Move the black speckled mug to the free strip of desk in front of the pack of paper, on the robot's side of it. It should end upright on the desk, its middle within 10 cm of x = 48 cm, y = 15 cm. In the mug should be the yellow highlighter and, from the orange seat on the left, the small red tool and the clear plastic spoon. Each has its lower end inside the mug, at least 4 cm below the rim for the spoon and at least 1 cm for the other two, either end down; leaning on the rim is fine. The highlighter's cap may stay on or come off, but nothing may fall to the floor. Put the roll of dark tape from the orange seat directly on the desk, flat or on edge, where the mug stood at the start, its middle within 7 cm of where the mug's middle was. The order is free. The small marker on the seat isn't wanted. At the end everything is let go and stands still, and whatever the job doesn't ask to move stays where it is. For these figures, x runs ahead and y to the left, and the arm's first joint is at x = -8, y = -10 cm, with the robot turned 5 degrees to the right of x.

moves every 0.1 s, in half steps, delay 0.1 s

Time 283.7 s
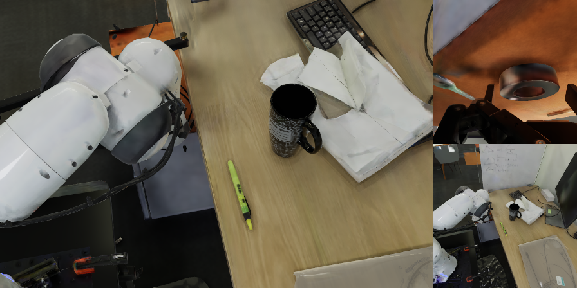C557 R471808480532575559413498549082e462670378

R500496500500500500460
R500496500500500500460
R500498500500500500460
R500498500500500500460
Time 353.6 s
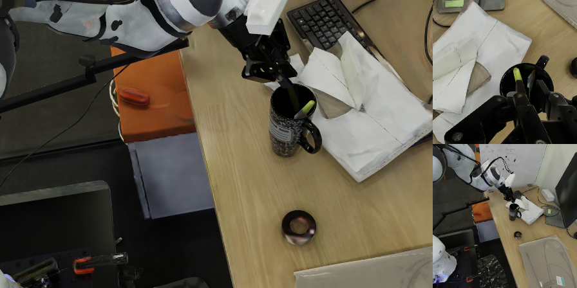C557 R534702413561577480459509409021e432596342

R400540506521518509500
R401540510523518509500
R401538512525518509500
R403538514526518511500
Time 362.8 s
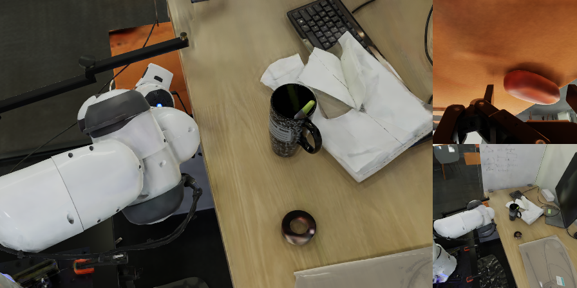C557 R448809485473574562409501459086e471690365

hold
R504500498
hold
hold
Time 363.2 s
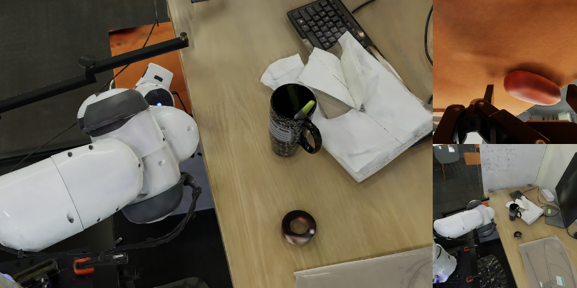C557 R448809485473574562409501459086e471690366

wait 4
R500498498500500500476
R500496498500500500476
R500496498500500500466
R500496498500500500477
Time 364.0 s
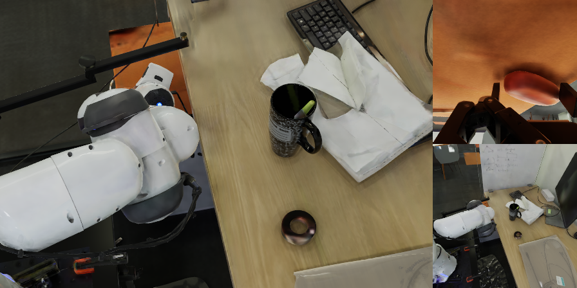C557 R448809485473574562409501459063e471690366

R500496498500500500486
hold
R500500496
R500500496
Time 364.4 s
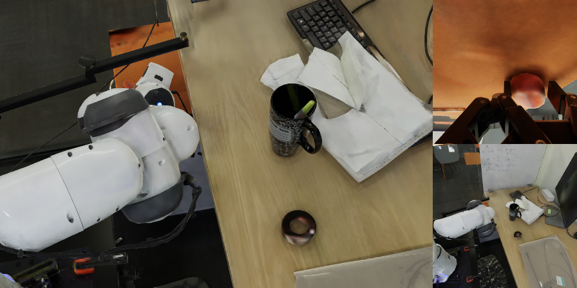C557 R448808485473574562409502459049e471690366

R500500496
R500500496
R500500496
R500500496
R500500496
R496498502
R493498507
R492498513
R492498515
R492498515
R494498515
R496500515
R498500512
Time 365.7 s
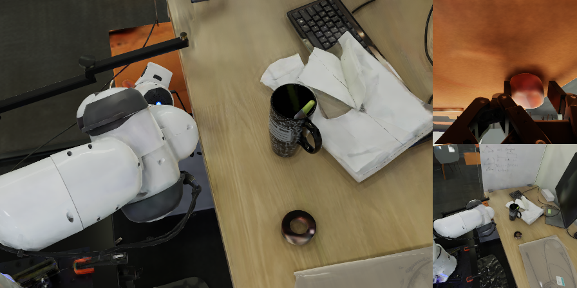C557 R447808485473574562409501458049e471690366

R498500512500500500460
R500500512500500500460
R501500508500500500460
R503502506500502500460
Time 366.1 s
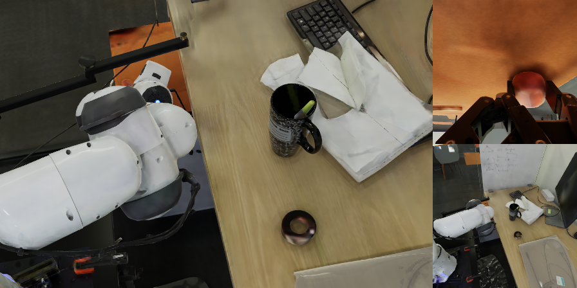C557 R447808487473574561409502458042e470690367

R502502504502502500460
R500502502500502500460
hold
hold
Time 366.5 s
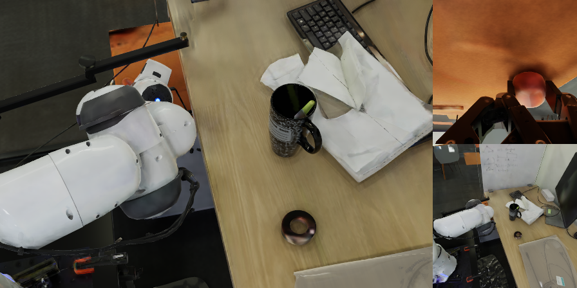C557 R447808487473574562409502458042e470690367

hold
hold
R502502498
R502502498
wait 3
R503496490
R505490479
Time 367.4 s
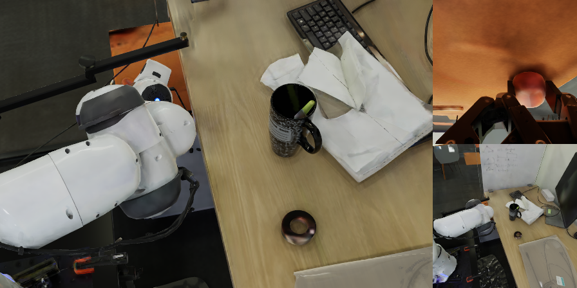C557 R447808487473574562409502459042e470690367

R508486465
R506482453
R507478441
R505476431
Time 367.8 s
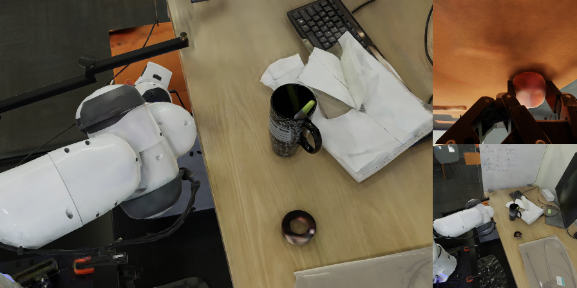C557 R448808485475574563408503460041e471689366

R501472425495498505490
R492468422493498509490
R484462421489498511490
R478458420486500514490
